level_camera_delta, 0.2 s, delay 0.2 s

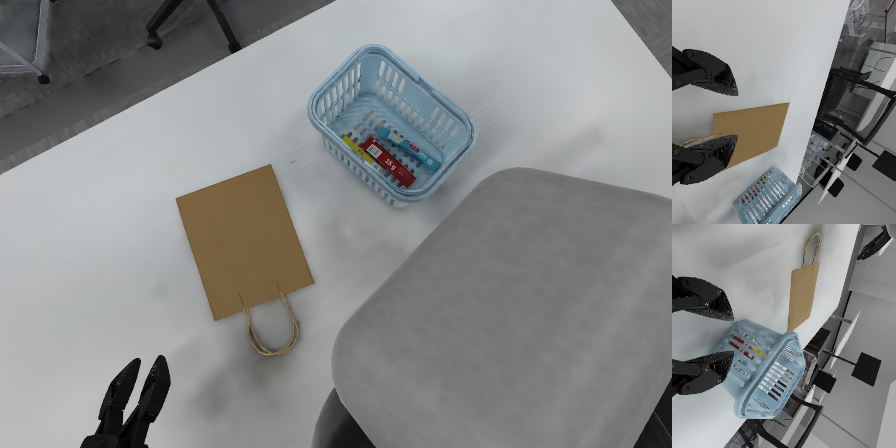R 269 718 154, -87 37 31, 16 -40 90, 40. L -305 702 -105, 10 48 87, 87 -46 15, 52. Camera 845, 0 99 17, 100 0 0

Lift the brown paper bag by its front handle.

R485507486506493500498 L510508499497502494497
